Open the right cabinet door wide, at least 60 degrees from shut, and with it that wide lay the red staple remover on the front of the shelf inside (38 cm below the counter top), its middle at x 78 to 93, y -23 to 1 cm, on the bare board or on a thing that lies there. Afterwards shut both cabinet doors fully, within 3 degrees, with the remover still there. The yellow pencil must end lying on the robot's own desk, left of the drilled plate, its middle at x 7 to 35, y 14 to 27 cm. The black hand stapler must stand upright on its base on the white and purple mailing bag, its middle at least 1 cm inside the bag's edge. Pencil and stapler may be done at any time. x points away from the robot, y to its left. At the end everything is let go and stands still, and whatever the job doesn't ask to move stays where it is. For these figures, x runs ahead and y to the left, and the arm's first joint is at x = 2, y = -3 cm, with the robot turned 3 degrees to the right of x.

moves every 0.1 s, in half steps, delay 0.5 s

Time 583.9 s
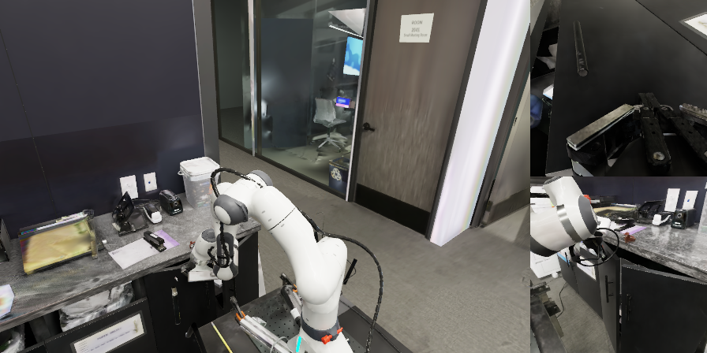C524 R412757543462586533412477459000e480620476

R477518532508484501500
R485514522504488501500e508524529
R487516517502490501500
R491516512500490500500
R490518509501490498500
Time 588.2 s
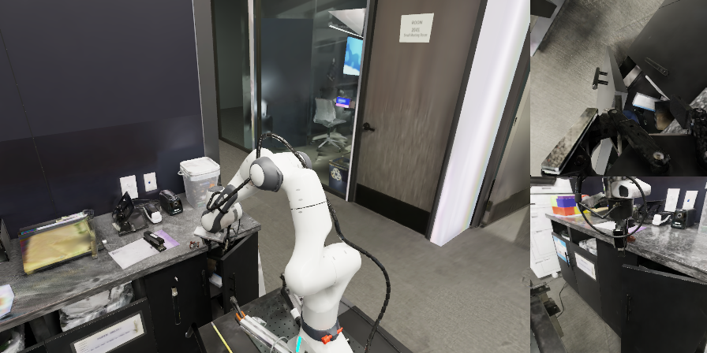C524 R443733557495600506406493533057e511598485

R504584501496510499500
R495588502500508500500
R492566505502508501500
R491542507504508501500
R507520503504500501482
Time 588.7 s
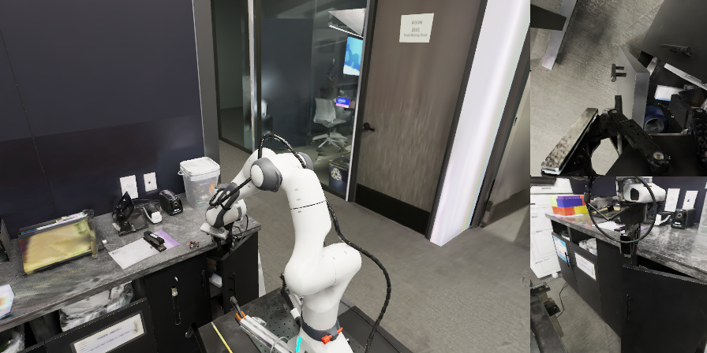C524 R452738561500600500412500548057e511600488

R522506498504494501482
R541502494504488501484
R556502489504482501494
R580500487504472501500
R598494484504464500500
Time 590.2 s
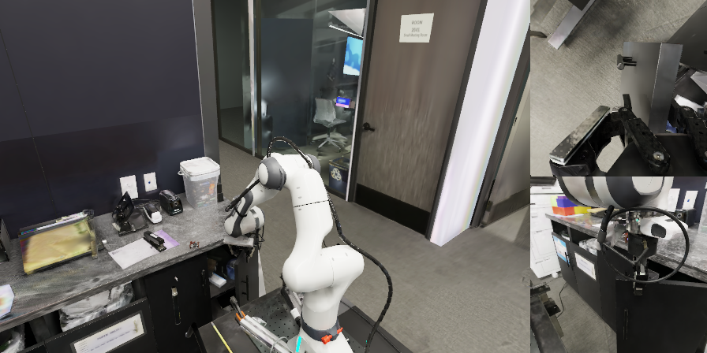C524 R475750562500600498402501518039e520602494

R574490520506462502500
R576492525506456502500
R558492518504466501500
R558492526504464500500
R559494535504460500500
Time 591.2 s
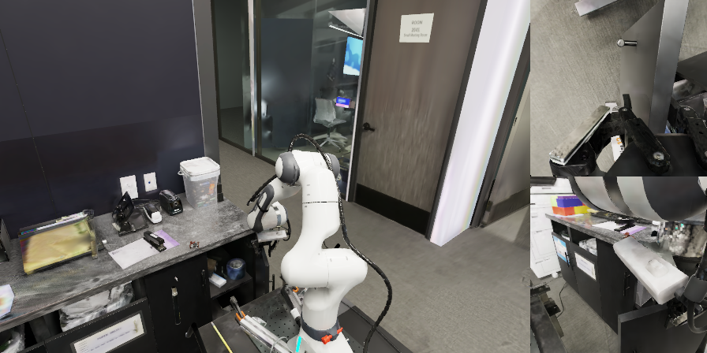C524 R502749570500600498404499471039e535600496

R448388491523484507500
R441416482529484507500
R445446475529484509500
R458468475527486508500
R467480479523488507500
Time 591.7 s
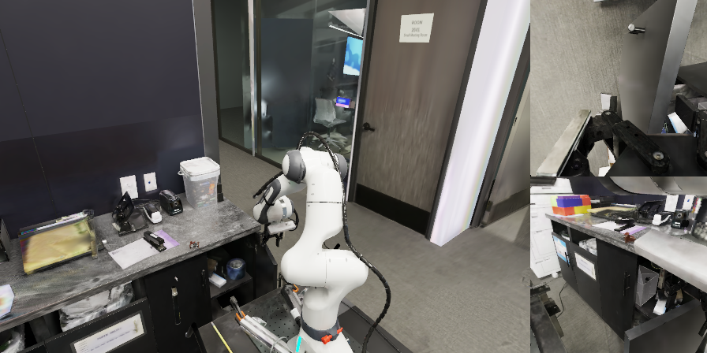C524 R506738578498600501410499456066e539598493

R481486482518492505500
R485486484515492501500
R486484486515492501500
R485482488515492501500
R486484486515494501500
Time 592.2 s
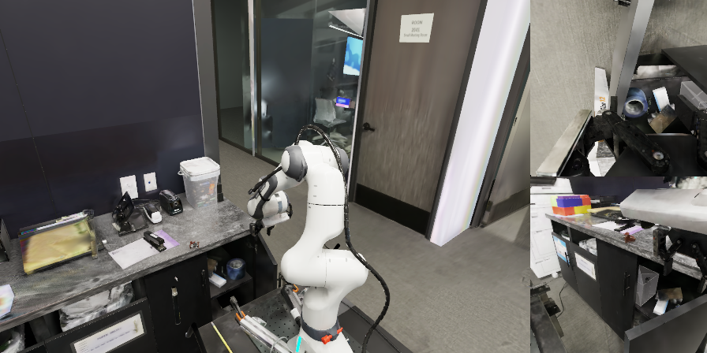C524 R494727578492598516414501449066e538591486

R486484486515494501500
R486484486515496501500
R490486486512498502500
R495488485510500502500
R499490485508500501500
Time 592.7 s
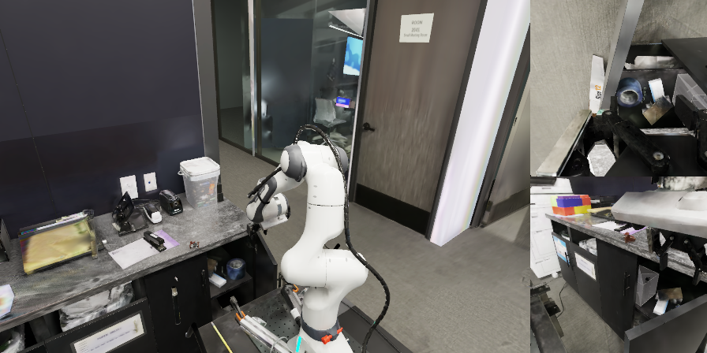C524 R491726578489597522416503445066e537590484

R501490485506502500500
R502490484
R501490485
R501492485
R502494488
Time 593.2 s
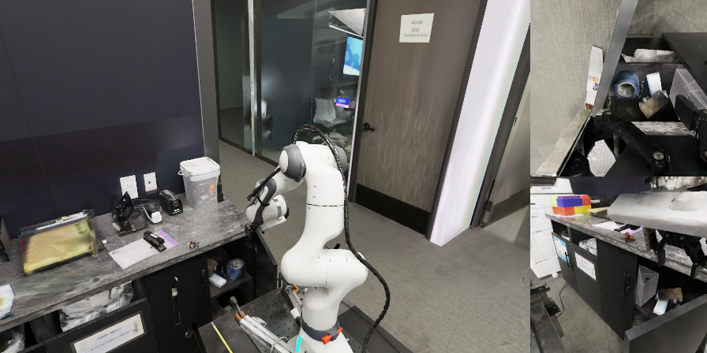C524 R489725579488596526418505443066e536590484

R502496494
hold
hold
R499502504
R499504504
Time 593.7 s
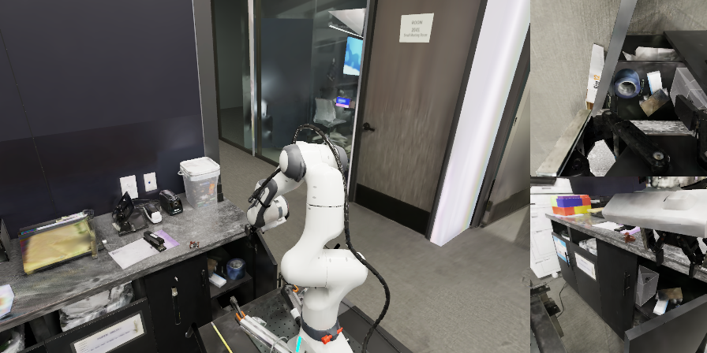C524 R489724577488595528418506443066e536589482

R499504504
R497504503
R497502503
R497502503
R499502504
R499502504
R499502504
R499502504
R499502504
R499502504
R499502504
R499502504
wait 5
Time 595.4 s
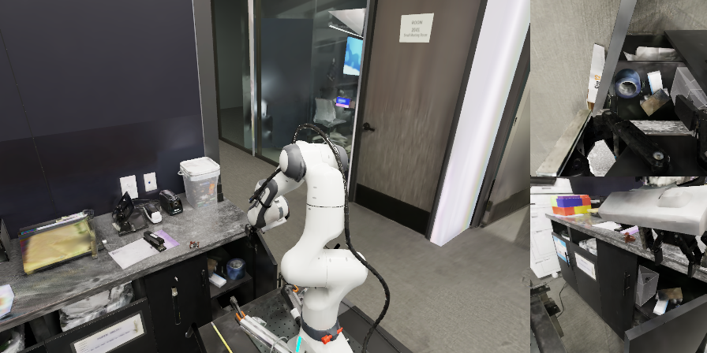C524 R489724577488595528417506444066e536588481

R472492494499510502500
R444486489501520503500
R418478484501530503500
R405474481501536503500
R413472480499536502500
R424470482500536500500
R428468486500538500500
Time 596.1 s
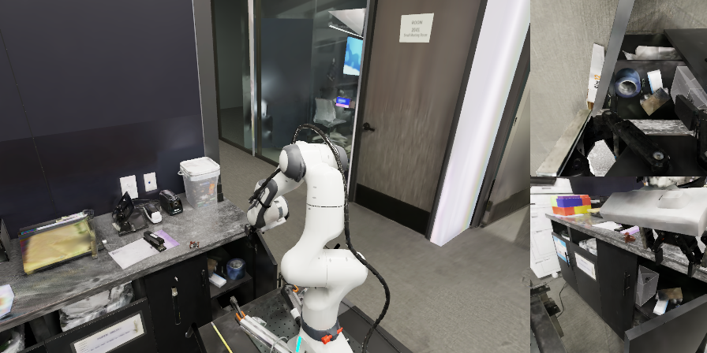C524 R485723577488595529415505448066e533589481

R437468487501536498500
R433466485501538498500
R429468484501538498500
R433470485501536498500
R428474486500538500500
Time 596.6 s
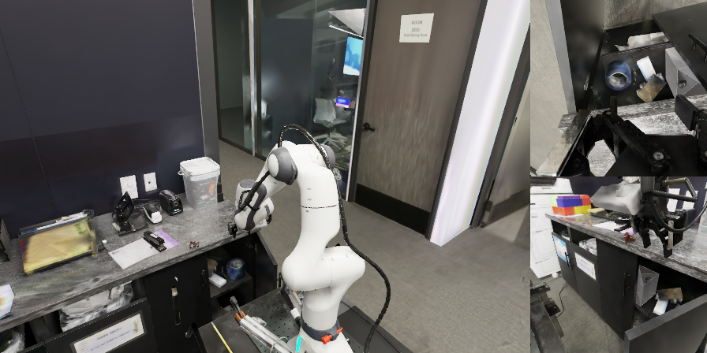C524 R467720574490594532406502465066e525589479

R426480487500540500500
R431488491498536499500
R424500491499528497500
R420510491500520496500
R417516492500516496500
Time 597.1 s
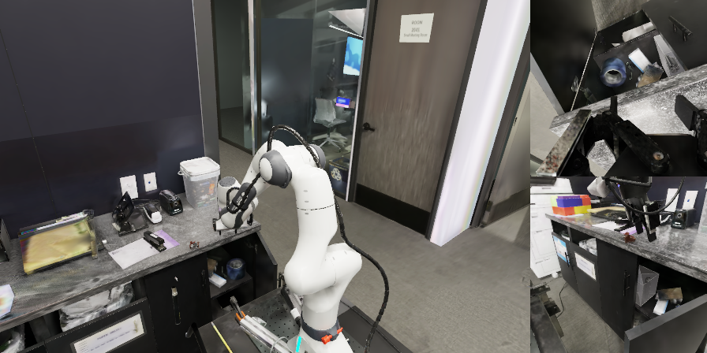C524 R452715570495594534401500486066e518589477

R415524493500510496500
R420528495500508496500
R430528497500506496500
R442526500500504496500
R465518502502504494500
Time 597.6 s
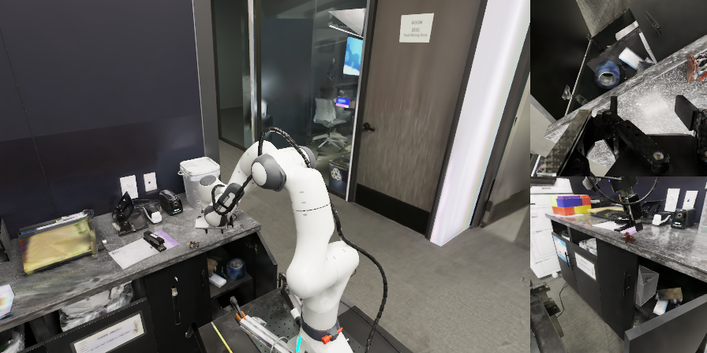C524 R436713567498594534400498501066e511592476

R471514502502504494500
R478512500500504494500
R479510499500504494500
R482510497500504496500
R482510497
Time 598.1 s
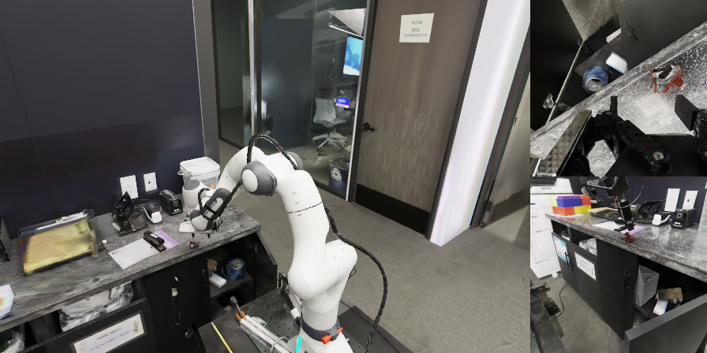C524 R422718565498594533400497503066e503598479

R484510496
R486510497500504496500
R487508495500504496500
R491506495500504494500
R497504497500504494500
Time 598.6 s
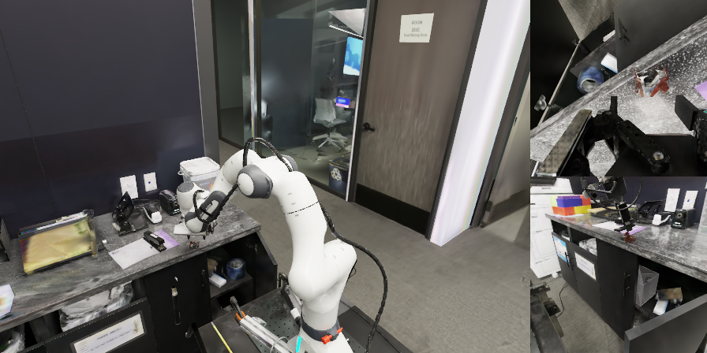C524 R417719565499594534400498503066e500601480

R501504496500504496500
R504502500
R507502498
R505502498
hold
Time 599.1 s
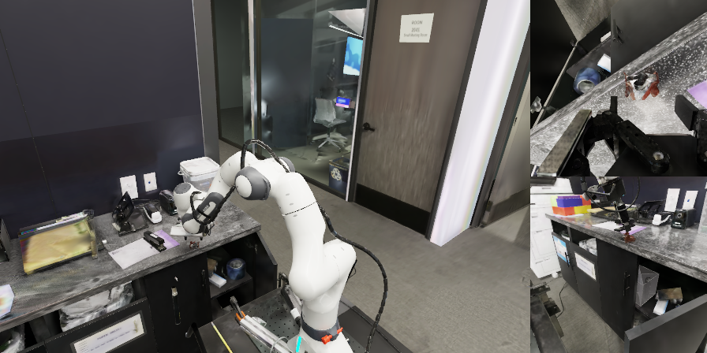C524 R414720565499594534400498503066e499602480

hold
hold
hold
hold
hold
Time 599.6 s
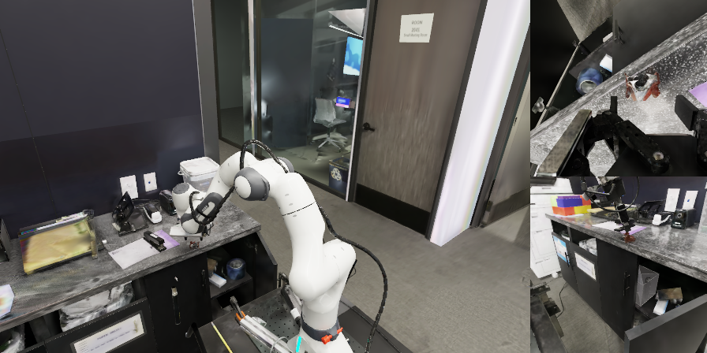C524 R415720564501594534400499505066e498603480

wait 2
R499508502
R499516502
R501520503
R499516504
R497516503
R494516504
R494518504
R494518504501500503500
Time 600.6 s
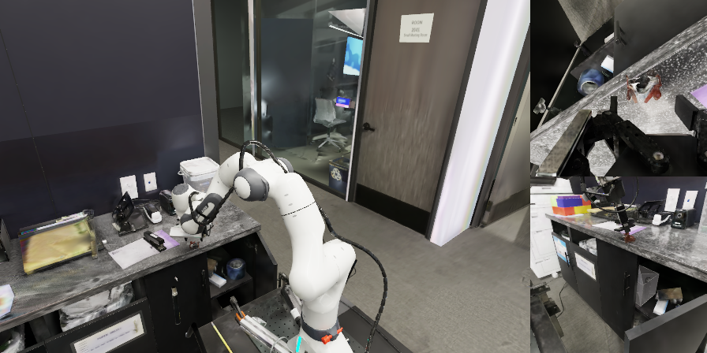C524 R416722564502594533400500505066e497603480

R492512503
R492506505
R492502505
R492500503
R493500502
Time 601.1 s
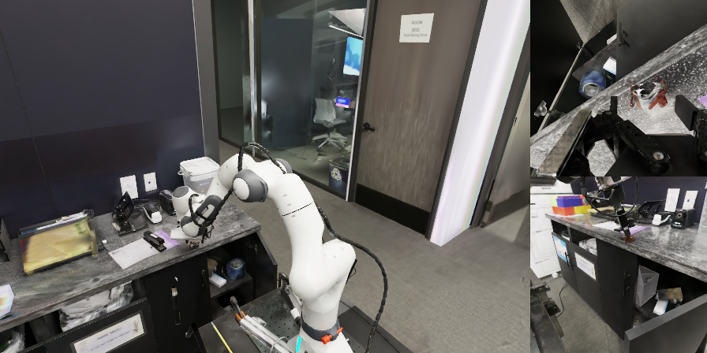C524 R416725564503594533400502505066e497604481

R496502500
hold
hold
hold
hold
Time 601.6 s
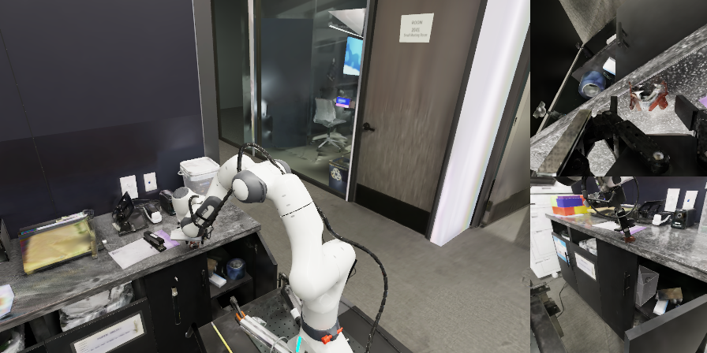C524 R415726565502594533400500505066e496605482

hold
hold
R503500499500500500460
R503500499500500500460
R503500499500500500460
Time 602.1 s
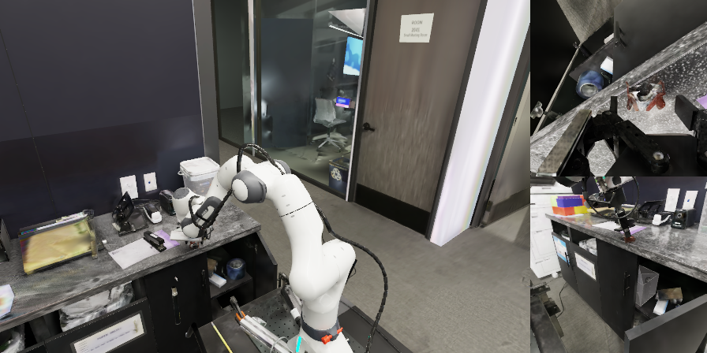C524 R415726565502594534400500505066e496606482

R501500498500500500460
R501500496500500500460
R505502498501502498466
R506502496499502497475
R508502497499500497478
R508502497499500497478
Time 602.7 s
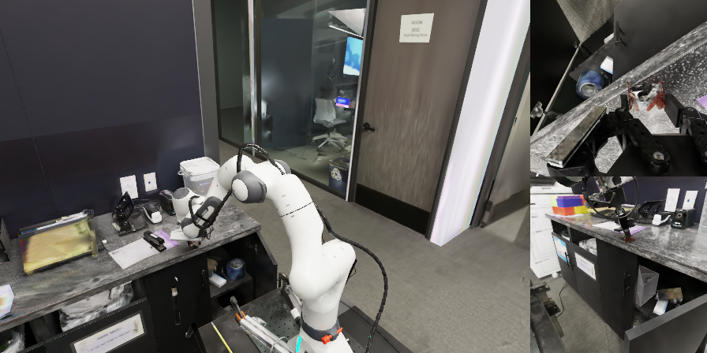C524 R415726565501594534400499505035e496606482

R508502497499500497478
R506502496
R506502496
R506502496
R506502496
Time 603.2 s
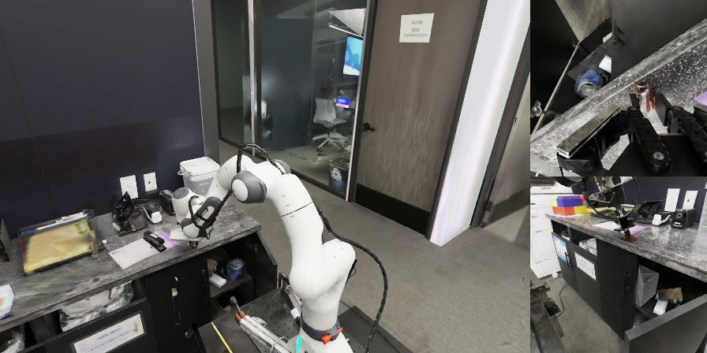C524 R415726565501594534400499505023e496605481

R505480498
R504458500
R502438501
R495422502
R492432499
R489450496
R489470494
R489482494496498505490
R489486494496498505490
R487484495496498505490
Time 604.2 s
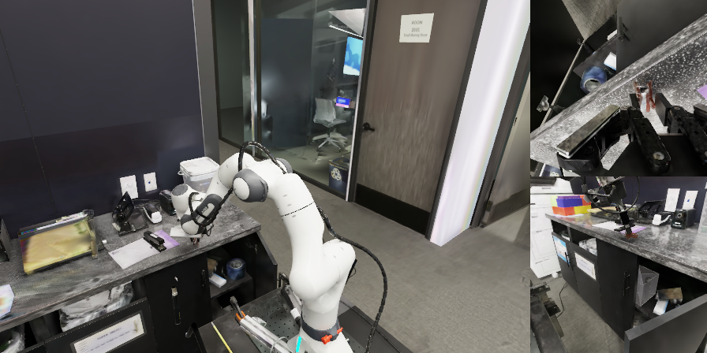C524 R416719566504594535400502507023e497603480

R488484498
R491486501
R495490502
R499496504
hold
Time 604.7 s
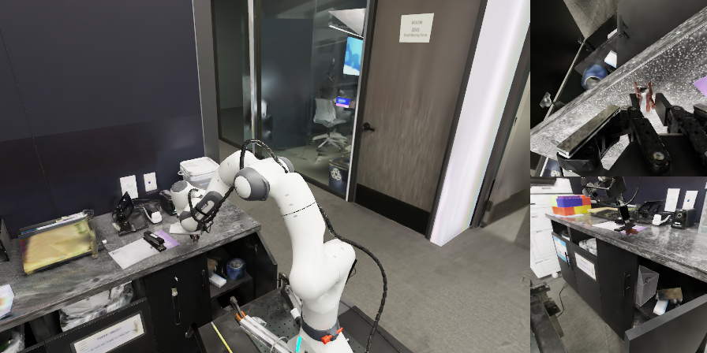C524 R416717566503594534400501507023e498602479

R501504503
R499504502
R497504501
R498504499
R498504499
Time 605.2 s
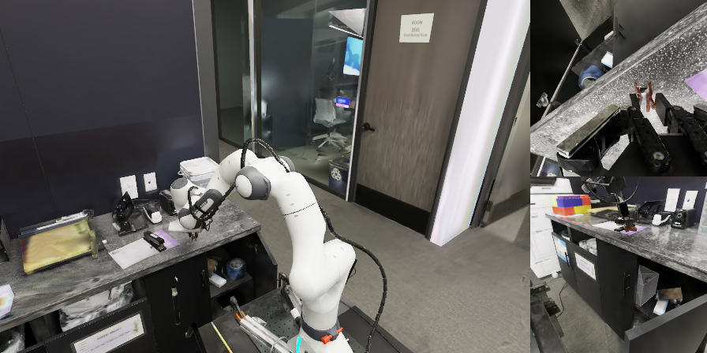C524 R415715565502594534400500506023e499601479

R499504502
hold
hold
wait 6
R526502504500488500490
R557504507501476498490
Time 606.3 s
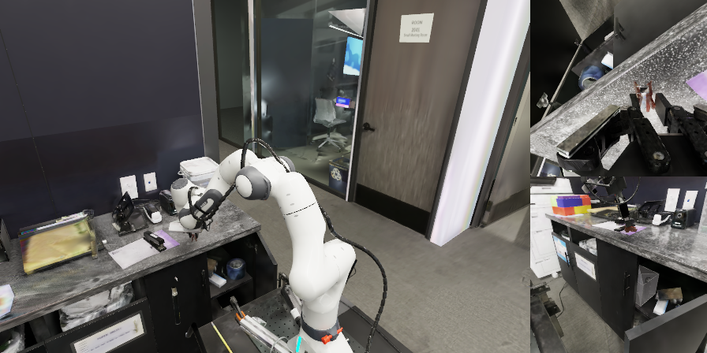C524 R415716565502594534400500506023e499601479

R555504506500478500490
R575500501502472501490
R581496495502468501490
R586492488502464501490
R597492488502462501490
R601492487502460501490
R597492486502460501490
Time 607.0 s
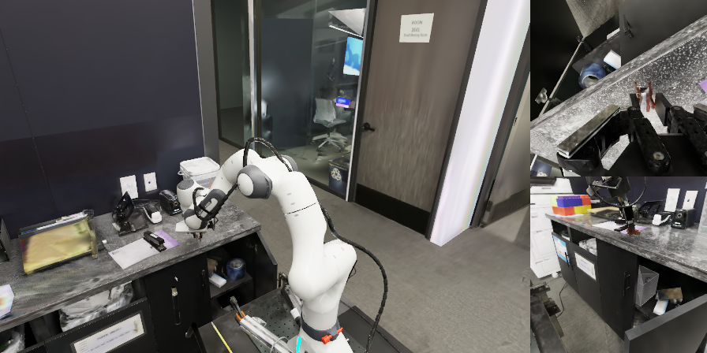C524 R422718569500594533400501497023e502600480

R598494484502460501490
R596496483502458501490
R586496481502462501490
R584508483502458501490
R581520484502454501490
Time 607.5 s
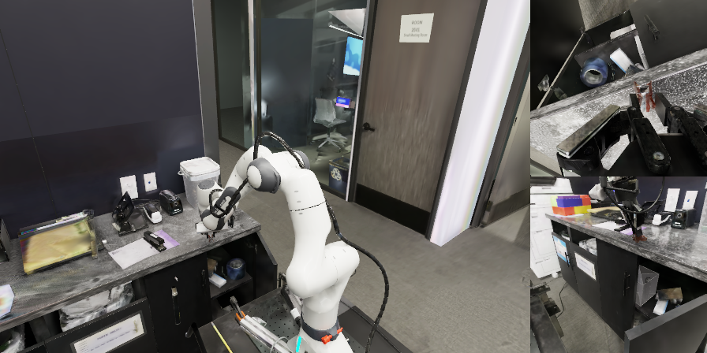C524 R438720571493594532403502475023e511595481

R558516482503464503490
R546534485503474503490
R534552485506480502490
R527572487506482502490
R517562489506486502490
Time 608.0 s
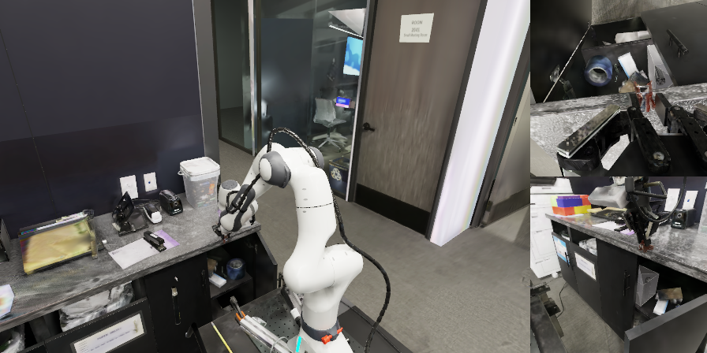C524 R454723571486595529413503451023e520592483

R508570495504486501490
R499576497506486500490
R492584499506486500490
R489570502506488500490
R485574505506488500490
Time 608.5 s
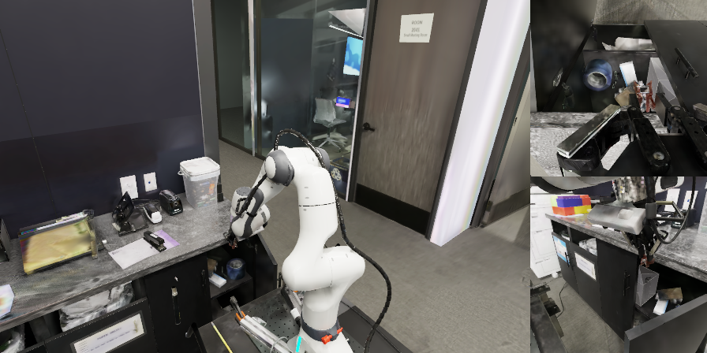C524 R463732570483594528419503441023e523595487

R483578511508488501490
R485586511508488501490
R485572511506490500490
R482576514506490500490
R478578519506488500490
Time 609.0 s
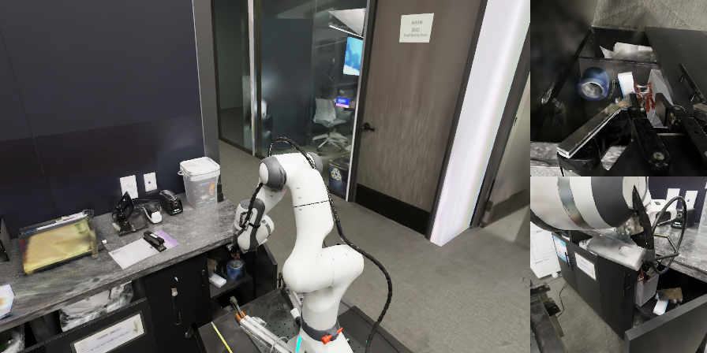C524 R464747568481594528424504436023e518603494

R475588520508486501490
R478572519507488503490
R474576522507486503490
R470578529507484503490
R466584534509482504490
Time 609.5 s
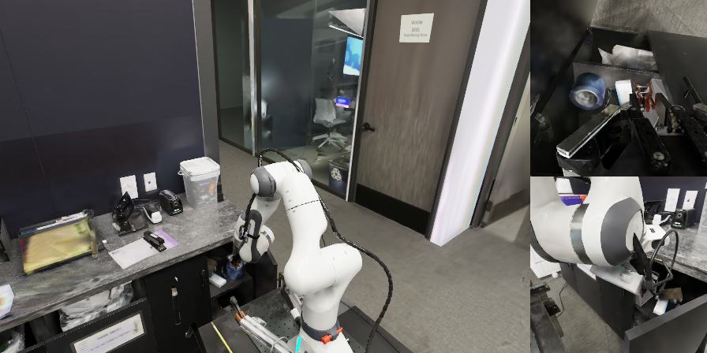C524 R463761568481594528427506432023e511613499

R469570531509484504490
R466572534509484504490
R461576536509482504490
R454580542509480505490
R459562534509484505490
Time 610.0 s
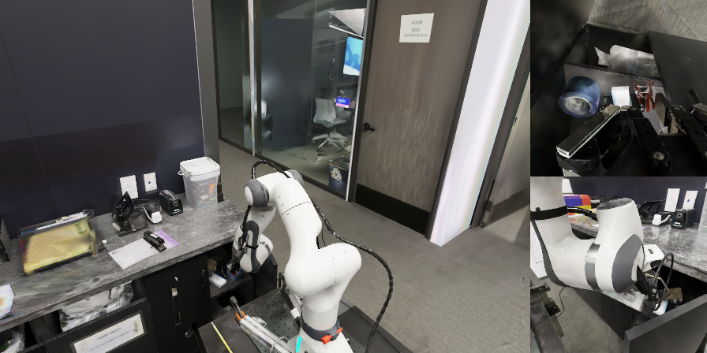C524 R460775571479593529431507428023e506626505

R459568536508484507490
R457570539508484507490
R455570541508484507490
R453578546508482507490
R450584547507482505490
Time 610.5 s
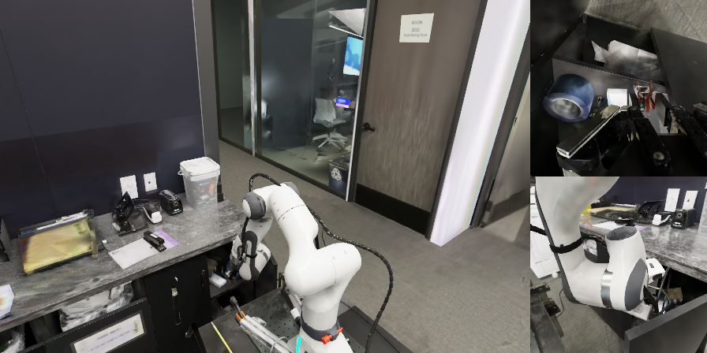C524 R456788575476592530437508423023e505641509

R458570542507484503490
R461560541507486503490
R462554539507488503490
R461548536504490501490
R461544536503492503490
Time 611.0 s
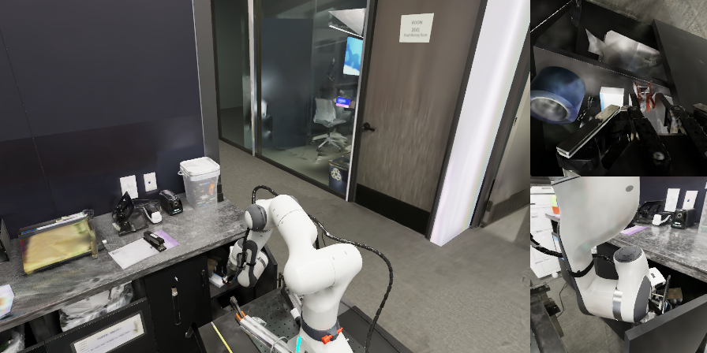C524 R449800581471591530443509418023e507656512

R462538537501494503490
R463536535
R464532533501496503490
R463530531
R465528530
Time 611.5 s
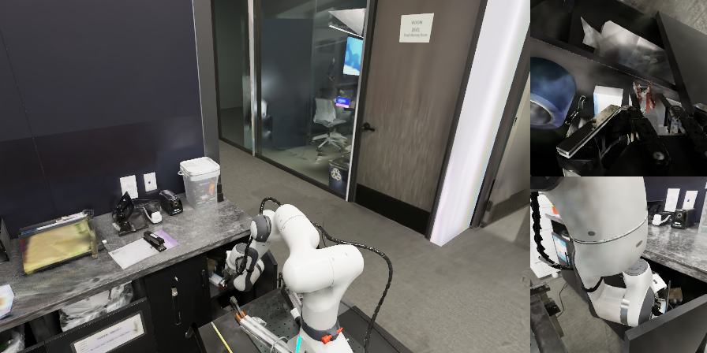C524 R443809586468590530447509416023e512672513

R470526527502496501490
R478524519
R483522517e481546471
R484520513e466534470
R481518510500496500490
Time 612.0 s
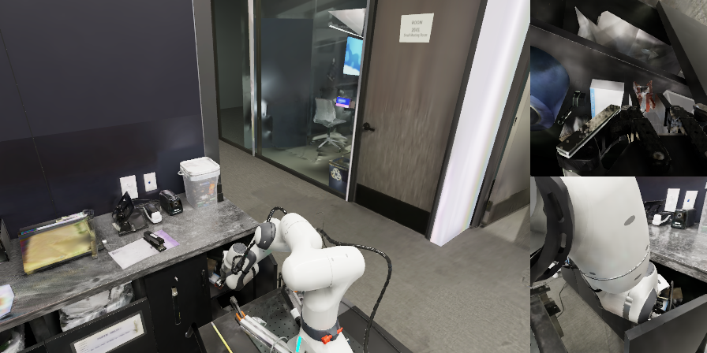C524 R437813592465589528448507415023e515683511

R474514507
R470512506501494496490
R473508505503494497490
R476504502504494495490
R482502502503494497490
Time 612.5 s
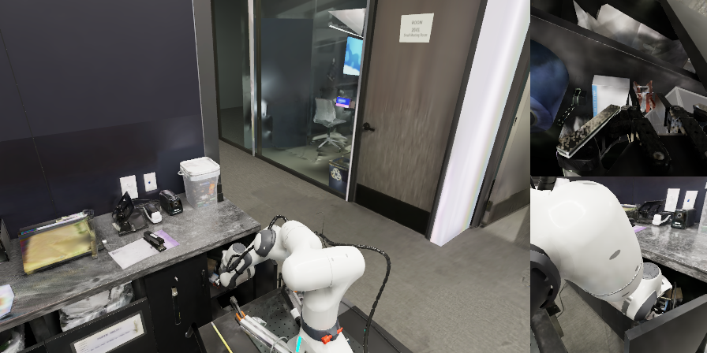C524 R435816596463589527447504415023e511690507

R492504503503494497490
R497506503503494497490
R499506502501496496490
R496506500e501508496
R492504499e504506500
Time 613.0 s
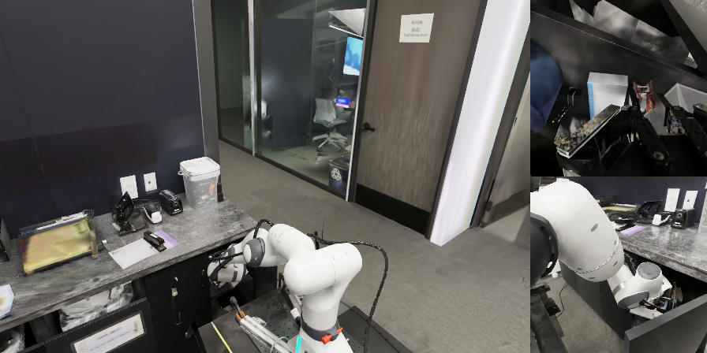C524 R432817596463589527447504415023e504692502

R494502500e506502502
Re509500505
Re510498508
Re512498509
Re512496509
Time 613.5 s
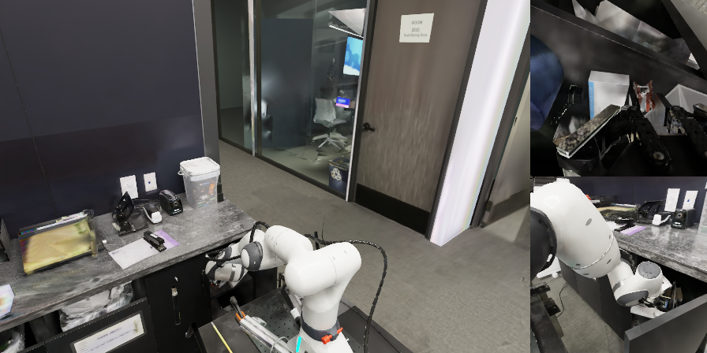C524 R432817596464589527449506414023e502693501

Re512496509
Re512496509
R500498500500500500529
R500498500500500500529
R500498500500500500529
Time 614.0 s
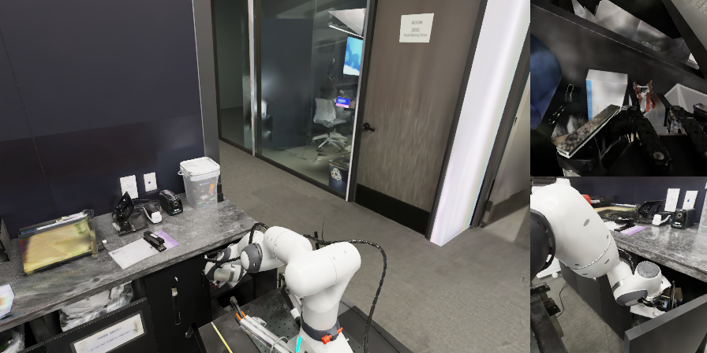C524 R431817596464589528449506414023e501693500

R500500500500500500520
R500500500500500500511
hold
hold
hold
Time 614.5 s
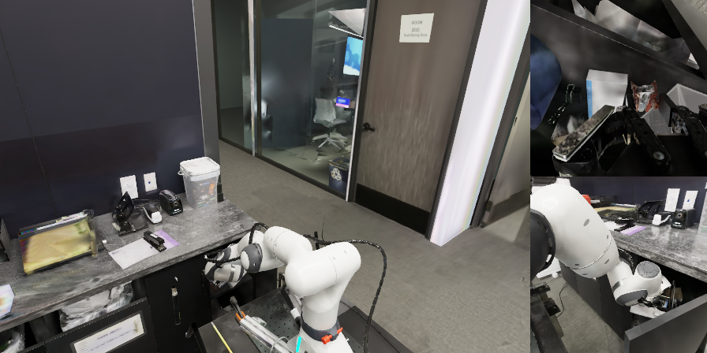C524 R431817596464589528449506414040e501693500

hold
hold
hold
hold
hold
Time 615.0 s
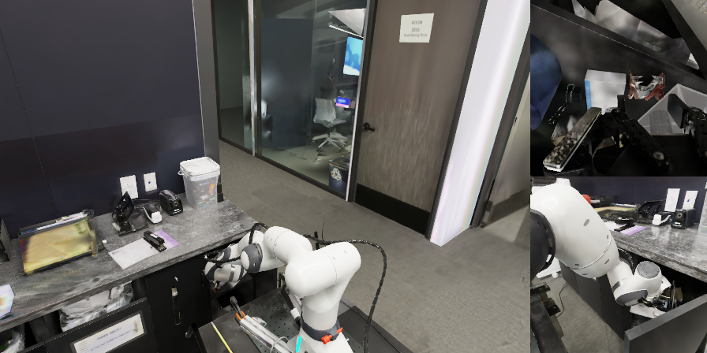C524 R431817596464589527449506414052e501692500

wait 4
R506498496
R512496492
R518492487
R521490484501502498500
R525486480
R526484476
R528482472501502498500
R531482469
R534480466
R535478464501502498500
R538474463
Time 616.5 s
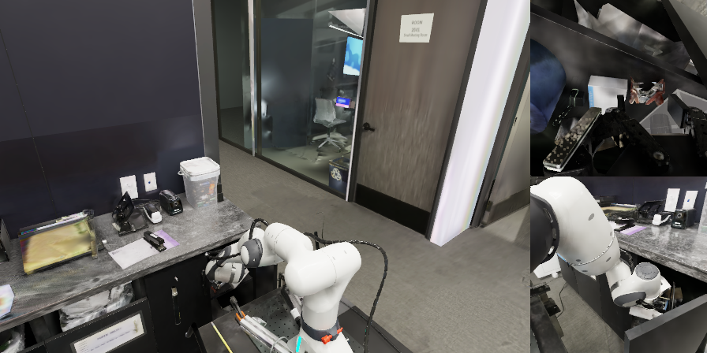C524 R435817595465589529449508415052e502688503

R538470461501502498500
R536464460501504498500
R536458460
R539442455497508497500
R543426450494512498500
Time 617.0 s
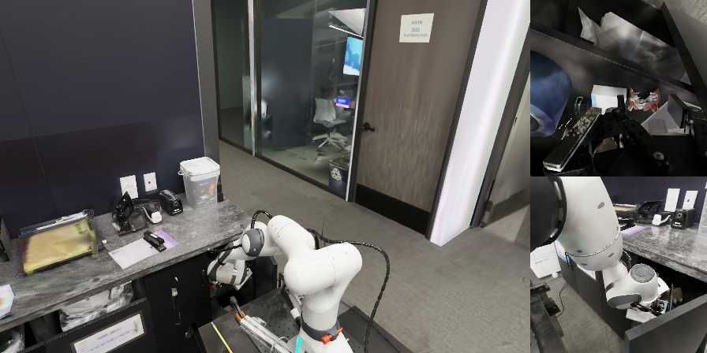C524 R440815591467589531448510415052e503680507

R547404443493516497500
R551386438493518497500
R558372432491520496500
R563362425491524496500
R567352425489526496500
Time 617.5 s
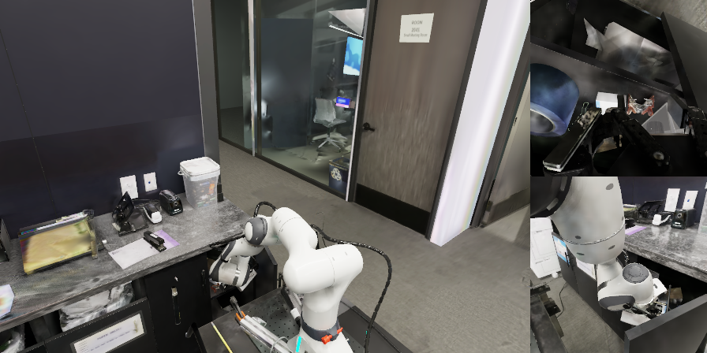C524 R447810585470590532444511418052e506668510

R569344426489528496500
R550380442492522499460
R551376451491520496460
R552372458489520496460
R557356464484520496461
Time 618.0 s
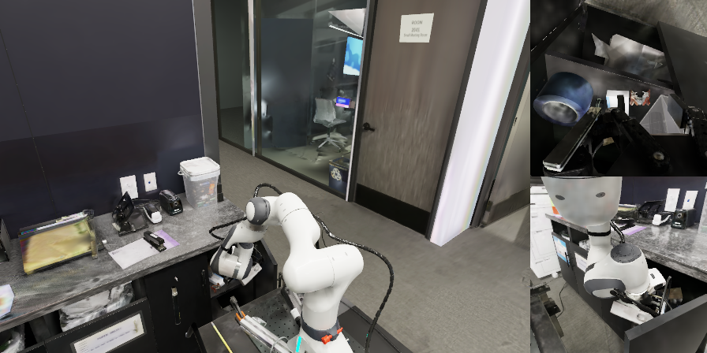C524 R458789576477592532434510425052e507643510

R553338469482522497471
R549328472482522497481
R547324471481522499490
R559340475479522499500e527376380
R575360483478520496500e550398403
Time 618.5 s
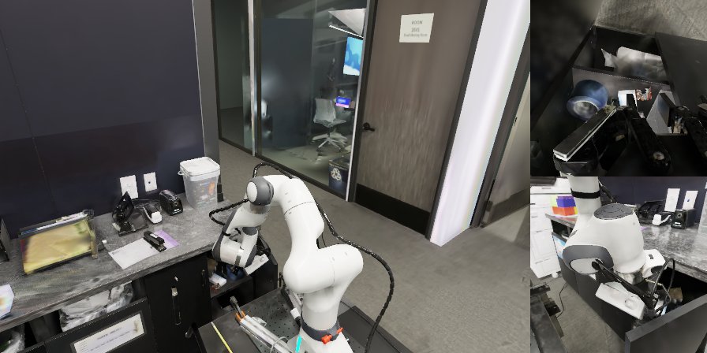C524 R468771570483594530428509432020e507621501

R589402497479514494500
R593438508481510493500
R587462518484506492500
R558478518488502493500
R553484524488502493500
